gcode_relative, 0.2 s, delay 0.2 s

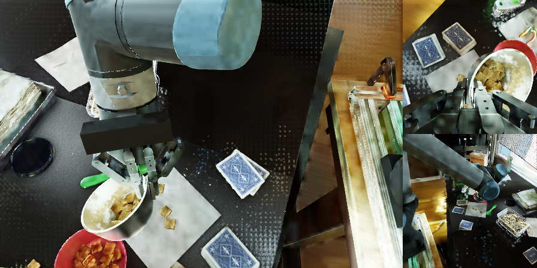R 509 54 137, -9 49 -87, 96 28 6, 8. Camera 417 169 553, 3 -46 -89, -100 -7 0

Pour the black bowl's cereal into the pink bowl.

G91 G1 X2.1 Y23.5 Z3.0 A2.8 B4.4 C1.3 S8.1
